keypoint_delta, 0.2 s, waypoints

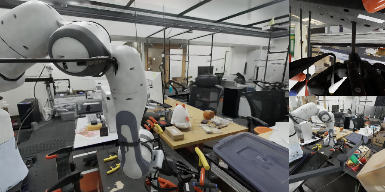R 210 456 514, 94 33 -8, 8 3 100, 7. Camera 570, 0 20 98, 100 2 0

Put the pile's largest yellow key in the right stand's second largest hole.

R489508500503493511501491497
